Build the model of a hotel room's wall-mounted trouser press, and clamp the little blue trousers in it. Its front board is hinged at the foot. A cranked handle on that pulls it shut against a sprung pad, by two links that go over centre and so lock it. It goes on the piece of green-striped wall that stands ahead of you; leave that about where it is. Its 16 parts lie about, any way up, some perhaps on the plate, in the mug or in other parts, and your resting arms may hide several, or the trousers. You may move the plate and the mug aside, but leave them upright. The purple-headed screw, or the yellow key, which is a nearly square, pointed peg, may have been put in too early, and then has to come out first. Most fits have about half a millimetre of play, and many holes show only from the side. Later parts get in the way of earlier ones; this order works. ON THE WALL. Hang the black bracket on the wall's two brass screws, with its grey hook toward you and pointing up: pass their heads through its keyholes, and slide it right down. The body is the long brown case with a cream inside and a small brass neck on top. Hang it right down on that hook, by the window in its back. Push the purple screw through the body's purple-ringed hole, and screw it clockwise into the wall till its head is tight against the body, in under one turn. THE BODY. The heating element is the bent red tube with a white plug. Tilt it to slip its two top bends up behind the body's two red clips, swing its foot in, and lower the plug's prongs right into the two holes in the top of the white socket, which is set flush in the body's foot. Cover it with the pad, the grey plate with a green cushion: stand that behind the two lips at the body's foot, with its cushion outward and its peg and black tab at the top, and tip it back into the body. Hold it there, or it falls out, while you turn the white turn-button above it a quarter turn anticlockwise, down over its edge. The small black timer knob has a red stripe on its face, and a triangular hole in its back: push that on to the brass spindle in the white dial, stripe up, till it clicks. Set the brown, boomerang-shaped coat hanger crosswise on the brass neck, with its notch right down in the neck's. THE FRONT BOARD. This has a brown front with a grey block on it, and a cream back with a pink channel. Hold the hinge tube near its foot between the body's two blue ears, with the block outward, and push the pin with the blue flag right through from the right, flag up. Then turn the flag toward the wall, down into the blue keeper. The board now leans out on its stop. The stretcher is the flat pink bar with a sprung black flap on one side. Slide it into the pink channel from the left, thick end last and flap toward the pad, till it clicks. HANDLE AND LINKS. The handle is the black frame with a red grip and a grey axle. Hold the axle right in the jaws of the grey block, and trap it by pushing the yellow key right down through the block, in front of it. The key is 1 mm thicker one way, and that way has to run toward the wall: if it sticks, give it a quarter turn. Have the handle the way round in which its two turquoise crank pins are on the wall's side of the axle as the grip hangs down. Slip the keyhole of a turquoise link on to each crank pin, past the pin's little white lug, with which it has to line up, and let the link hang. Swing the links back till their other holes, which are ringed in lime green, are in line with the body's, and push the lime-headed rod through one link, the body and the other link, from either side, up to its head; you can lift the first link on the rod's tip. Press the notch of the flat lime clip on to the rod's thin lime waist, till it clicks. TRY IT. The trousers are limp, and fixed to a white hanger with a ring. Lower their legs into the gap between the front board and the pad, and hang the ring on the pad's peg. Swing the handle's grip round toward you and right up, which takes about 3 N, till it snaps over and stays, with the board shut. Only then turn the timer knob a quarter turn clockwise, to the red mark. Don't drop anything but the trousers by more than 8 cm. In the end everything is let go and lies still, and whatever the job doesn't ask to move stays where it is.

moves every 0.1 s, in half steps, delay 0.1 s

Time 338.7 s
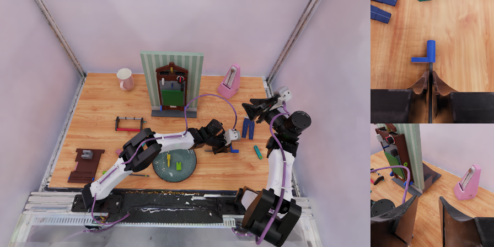C560 R565651364441496581581500559035 L558724341583556497503491401006

L514336529518500473495
L518342531518502473495
L522344531518502471495
L528352528518502469495
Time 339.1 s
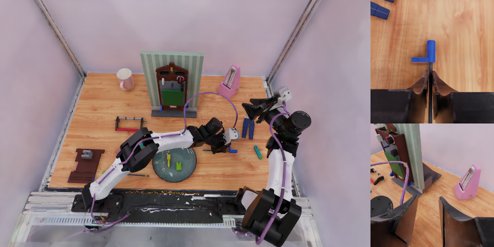C560 R565651364441496581581500559035 L556721340581559497503490401006

L530362528518500469495
L530366528516500469495
R494504498492500506500 L510344533524502469495
R494504498492500506500 L510348529524502469495
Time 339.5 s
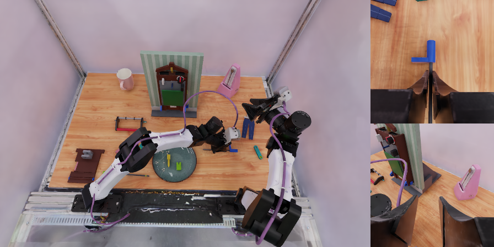C560 R565651364441496581581500559035 L557718340582558497503491400006

R488508497485502513500 L490346531530504472495
R484512497477502517500 L468372528529504478495
R482516495469504524500 L441414527533504486495
R478518495463504526500 L424436530537504490495
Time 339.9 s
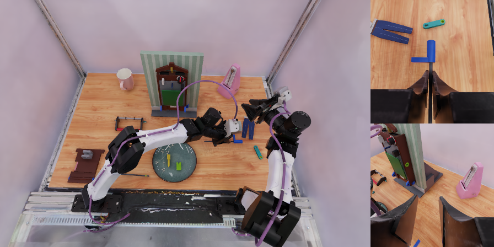C560 R564652363442497581581505558035 L555698342587549502500503400006

R482520495463506526500 L426442530539504490495
R482522493460506528500 L426438534545506485495
R481524491458506528500 L426434536549506483495
R483524491461506526500 L434442534547506483495
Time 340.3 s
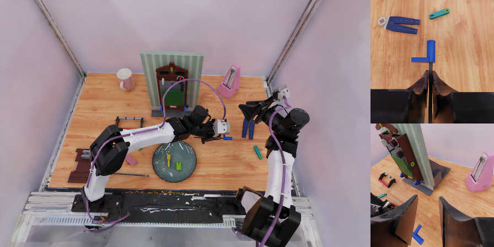C560 R561653362443503582581521555035 L542694344587548506497518402006

R481522491462506528500 L432446536547506483495
R481524489460506528500 L432446536551506483495
R481520489463504526500 L436454530545506485495
R481518489463504526500 L431450528547508485495
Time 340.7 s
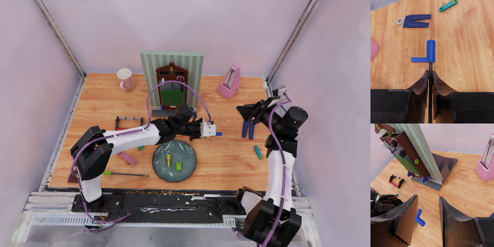C560 R560655361445509583579538549035 L530691347589544513495536407006

R481518487461504526500 L431442528549510483495
R481518487463504526500 L435448524545510483495
R479518485460504528500 L435442524545510485495
R477522483456504531500 L437436522545512485495
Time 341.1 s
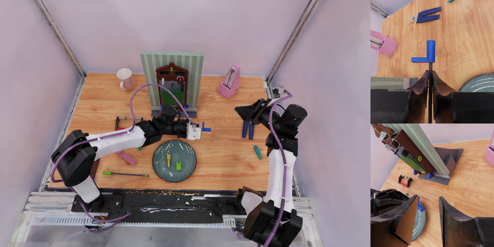C560 R558657360445515582575553540035 L518687351590539519495553415006

R475522481452504535500 L457450512535510488495
R475522481448504537500 L476462507523508489495
R477526479446504537500 L496476502514508491495
R475528479444504539500 L502492500508506494495
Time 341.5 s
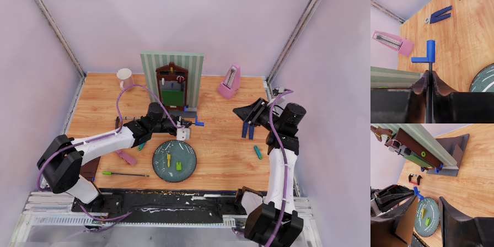C560 R556658357445522580567569527035 L511680353592532521495565424006

R475530479444504539500 L500496500504504496495
R473530478444504539500 L500496502504504496495
R473528480444504537500 L500496502
R471524478446504537500 L500496504
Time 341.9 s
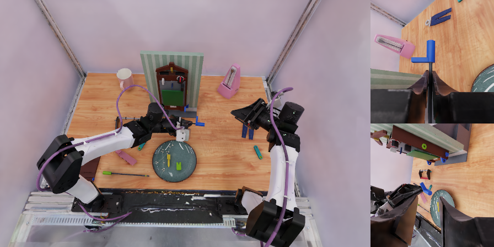C560 R553661354443530576555583508035 L512680353593531520494567426006

R471524478446504537500
R471524478446504539500
R469524480446504539500
R467524480446504539500 L498506500
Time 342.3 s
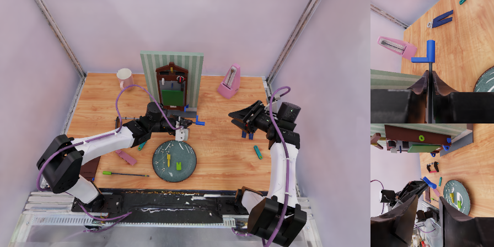C560 R550664352440537571541590487035 L512679353594529520494568427006

R463522480446502539500 L498506500
R463520478446502539500 L498506500
R459522480446502541500
R457522480446502541500
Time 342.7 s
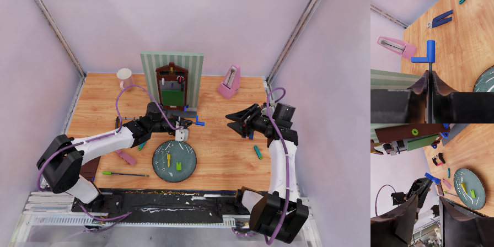C560 R547666350436542565526590466035 L512679353594529519494568427006

R451526481446502543500
R447534481442502543500
R439546485442502543500
R439548491446502541500
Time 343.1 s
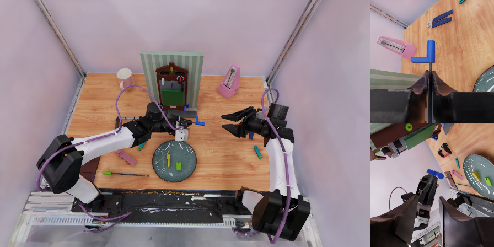C560 R541668349432544558511585448035 L512679353594529519494568427006

R446544495456502535500
R456536501466502528500
R464530504475500521500
R468530504479500515500
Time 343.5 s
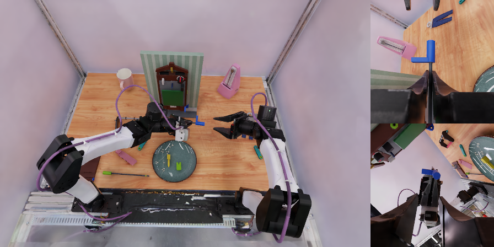C560 R534671349426544552499576435035 L512679353594529519494568427006

R472532504481498513500
R474532499483500511500
R476536499482500509500
R476536499482500507500
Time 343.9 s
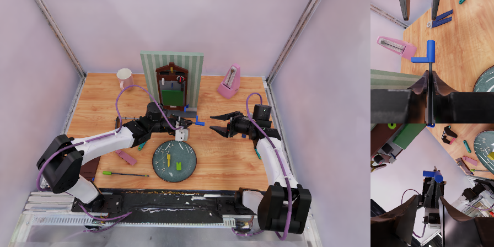C560 R530672350424542550495573432035 L512679353594529519494568427006

R478536499484500507500
R484534497486500505500
R490534495486500503500
R492530492488498503500
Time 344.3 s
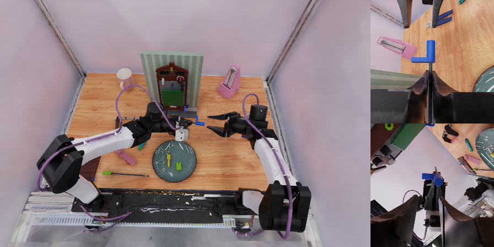C560 R528673351424542550493571430035 L512679353594529519494568427006

R492530492488498503500
R491530490488498503500
R491530490488496503500
R493528490490498501500
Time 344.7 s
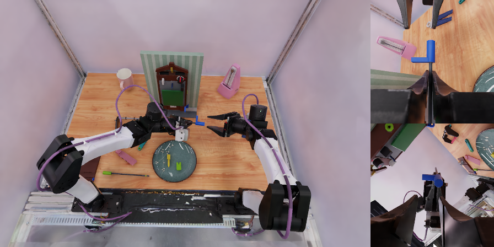C560 R528674351424542549493570429035 L512679353594530519494567426006

R496518494492498500500
R498506494
hold
hold
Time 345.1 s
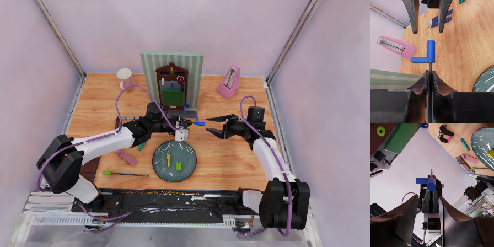C560 R527677350423543547493568427035 L512679353593530519494567426006

hold
R486508503500498502500
R476514507
R471518512
R475516517504500502500
R485508521506502502500
R489504521508504502500
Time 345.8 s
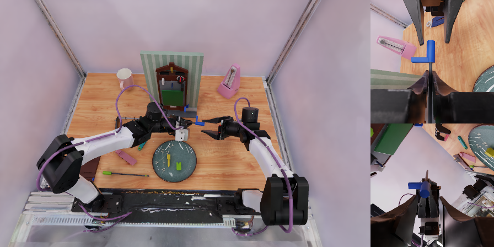C560 R523680350421544544495566425035 L512679353593530520494567426006

R489502521506504502500
R487502519506502500500
R487504519
R489504519506502500500
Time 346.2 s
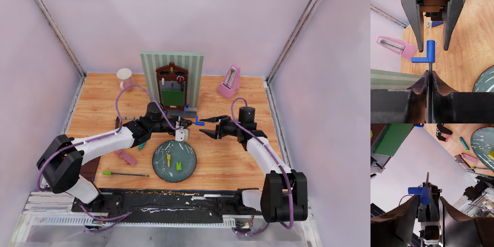C560 R521681352421543544494566425035 L512679353593530520494567426006

R495498516506504500500
R499496512506504500500
R501496510506504500500
R500496508
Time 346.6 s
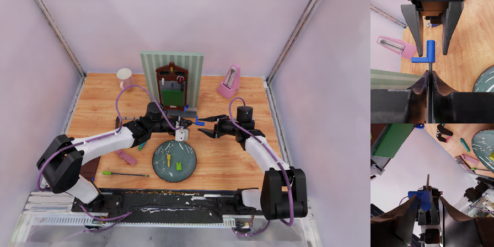C560 R519682353421543544494566426035 L512679353593530520494567426006

R500496506
R500498506
R500498504
R500498504
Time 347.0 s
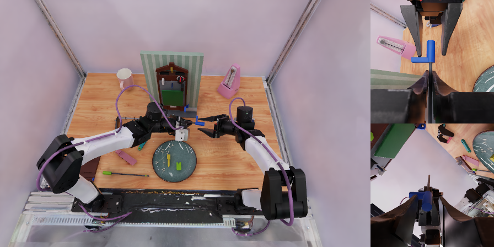C560 R519682354422542545493567426035 L512679353593530520494567426006

R500496502
hold
hold
hold
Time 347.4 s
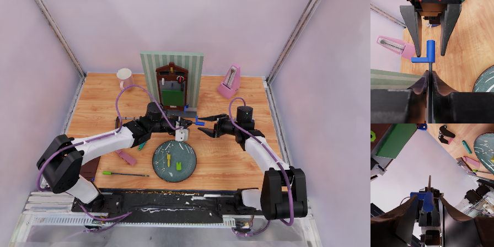C560 R519682354422542546493568427035 L512679353593530520494567426006

R500498500500500500465
R500498498500500500465
R500498500500500500476
R500498500500500500486
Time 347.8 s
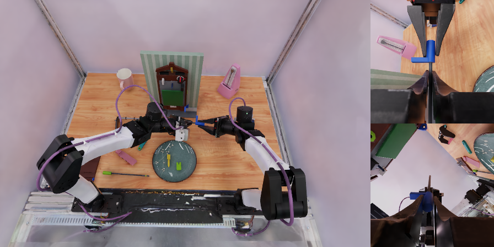C560 R519682354422542546493568427015 L512679353593530520494568426006

R500498500500500500486
R500498500500500500486
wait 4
L500502500500500500515
L500504500500500500515
L500504500500500500513
hold
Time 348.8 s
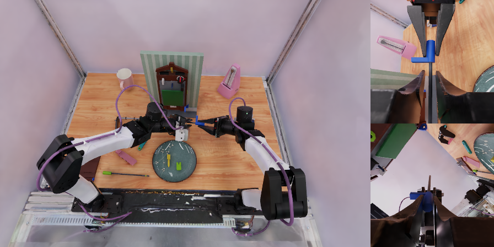C560 R519682354422542546493568427015 L512679353593530520494567426019

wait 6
R510496529510500503490 L482492497
R519494557520498505490 L459486492
R519494557520498505490 L461486492
R530490572530496506490 L459468484
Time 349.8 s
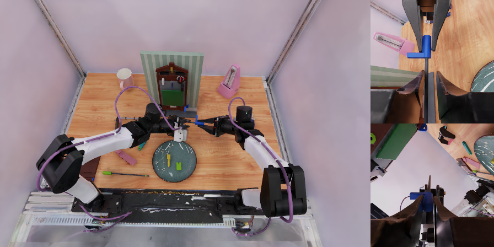C560 R520683356421542546493568427015 L508682354593532521494567426020

R543476582543496508490 L465460476502506496500
R549476591551494509490 L458466472500506498500
R557486589550492507490 L448470475498502500500
R561492581552490505490 L442476473494500500500
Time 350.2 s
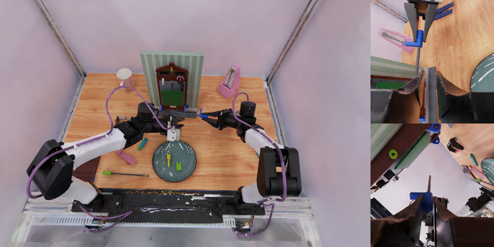C560 R526685367421534551490575434015 L503679354593530522496567426020

R564492574556488505490 L440480471492498502500
R545486552548488503490 L456486474492500502500
R549494543548488501490 L450490475486494505500
R554500539548488499490 L438496473480488507500
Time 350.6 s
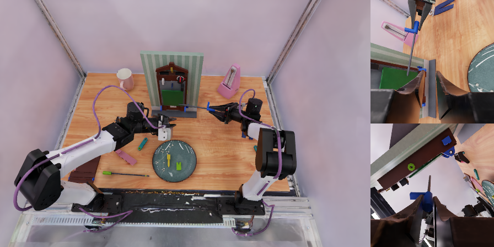C560 R534688378420524555488584447015 L495676352592531525498566425020

R569510548552488497490 L420500472474482509500
R579528546552490495490 L416498473473478510500
R578536538554490493490 L418504475469476512500
R570536528556488491490 L427514476467476514500
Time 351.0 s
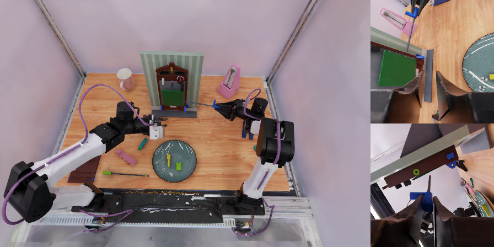C560 R543692385419514557489591461015 L484674351589535530502561421020

R561546519557488489490 L425522476463472514500
R555556513559488487490 L425518478463470514500
R544550505553490487490 L435506480469472512500
R506546500547492487490 L431500482469470512500
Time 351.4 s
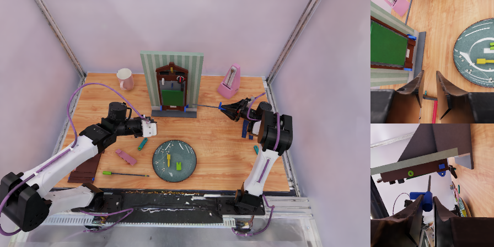C560 R551702389417505556492598480015 L474678349581546535509549414020

R474538495543492488490 L427496482467466512500
R472520496535494490490 L419496483465462514500
R478514497524496493490 L415498481463458514500
R492506500516500495490 L417500477461458514500
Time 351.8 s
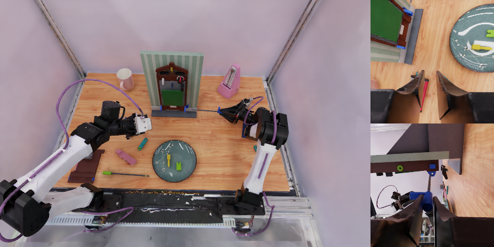C560 R550708389415500553497600495015 L463680348572557540520538410020

R504502502510502497490 L417504477459458514500
R506504504508502498490 L416506475459458514500
R506506504506502498490 L418506475459458516500
R506508504 L420512474457458516500
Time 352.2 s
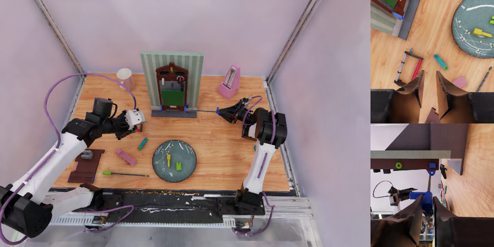C560 R549707389415499552498600499015 L451681347559568543536525410020

R506508504 L422516472455458517500
R506506504 L422518472455458517500
R504502504 L422516470455458517500
R504500504 L424514470457460516500
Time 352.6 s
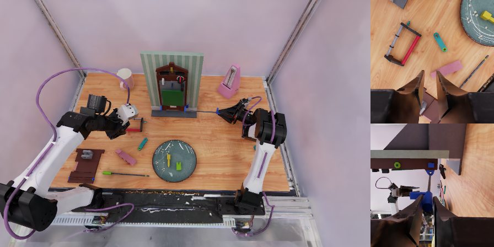C560 R549708388415499552498600500015 L440684346545580539552512416020

L426514470457460516500
L426514470457460516500
L426514468457458516500
L426512468459458516500
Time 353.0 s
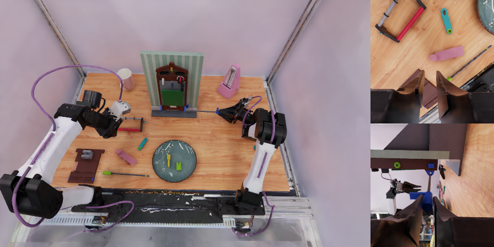C560 R549708389415498552499600501015 L429687345531590531567502426020

L428512466459458518500
L430512468459458518540
L430512468457458518540
L428514468457458516534
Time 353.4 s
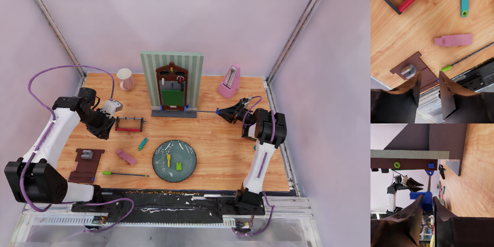C560 R549708389415498552499600501015 L418691344518596519581496441044

L428514466457458516506
L430516464459458518500
L432516464459460518500
L432520464457460518500
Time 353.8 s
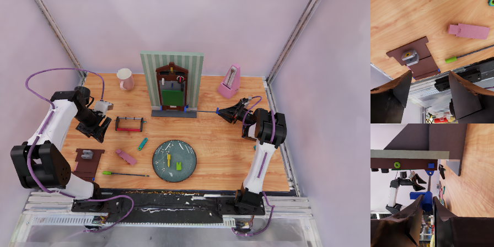C560 R549708389415498552499600501015 L407696343509600505591494459063

L430524464457460518500
L434530464459462518500
L444528461463466516500
L456522464469472514500
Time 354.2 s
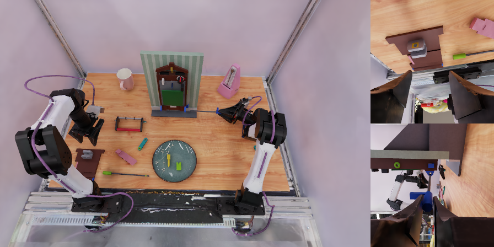C560 R549708389415498552499600501015 L397703341502599488597495478063

L470510470477480511500
L479508475480484509500
L485508477484488507500
L489512479484490505500
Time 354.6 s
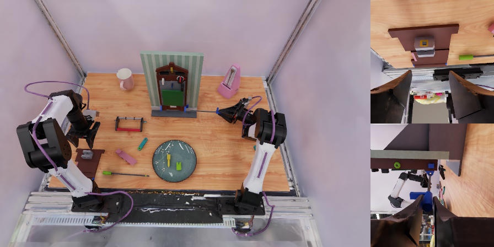C560 R549708389415498552499600501015 L392707339499598480599498488063

L491512476486492505500
L493512474484492503500
L495510474484492503500
L493510474486492503500
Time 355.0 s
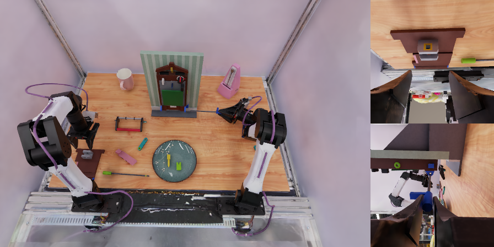C560 R549708389415498552499600501015 L390710339498598478600500491063

L495510474486494503500
L497504474486494503500
L499498476486496501500
L501494478488496501500
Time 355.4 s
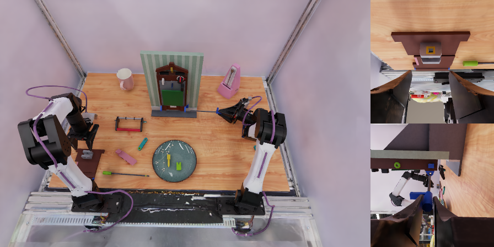C560 R549708389415498552499600501015 L389713338498597477600500493063

L503492478488496501500
L503492478488498501500
L503492478488498501500
L503492478488498501500
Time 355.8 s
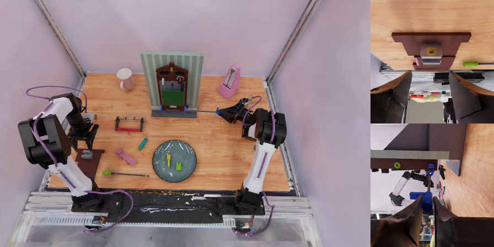C560 R549708389415498552499600501015 L389713338498597476600501494063

L503492480490498501500
L503492486492498498500
L502494492
L502498496
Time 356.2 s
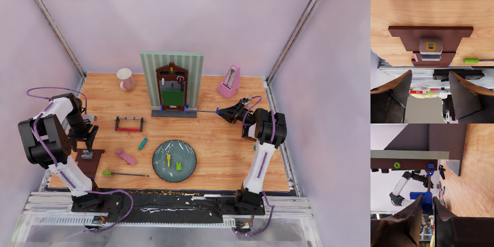C560 R549708389415498552499600501015 L389712336498596472600501495063

hold
L498498504
L498498506
L498500506
L500500506
L500500506
L500500506
L500500506
L500500504
L500500504
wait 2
L498520500
L498538498
L498540496
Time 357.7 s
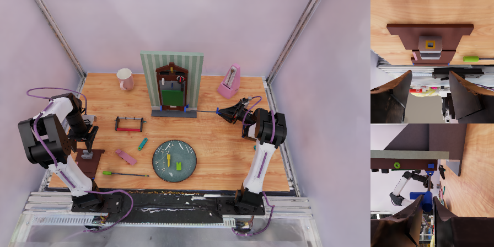C560 R549708389415498552499600501015 L389712336498596472600501495063

L499548490
L499546490
L499544490
L499540490
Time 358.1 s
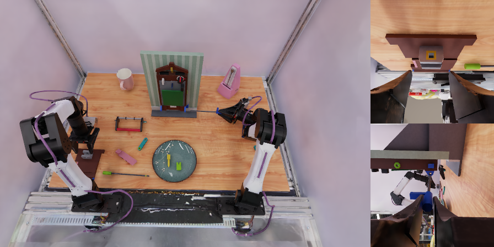C560 R549708389415498552499600501015 L389717336498596472600501495063

L499530490
L499528490
L499526488
L501530486
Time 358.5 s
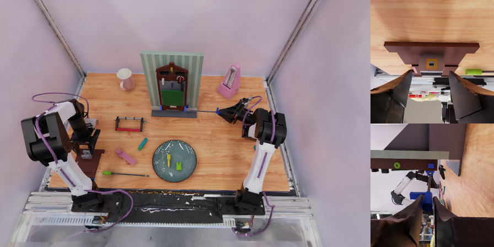C560 R549708389415498552499600501015 L389721336498596473600501496063

L501530486
L501528486
L501522488
L501516488
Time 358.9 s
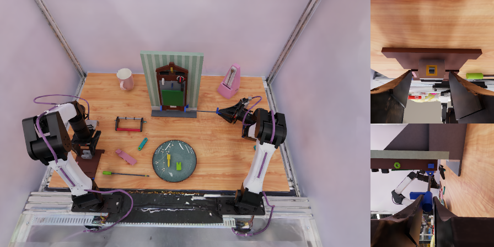C560 R549708389415498552499600501015 L389724335498596473600501496063

L503512488
L503512486
L503512486
L503508488
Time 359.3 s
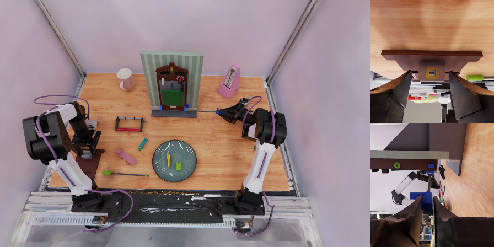C560 R549708389415498552499600501015 L389725335498596473600501496063

L500504494
hold
hold
hold
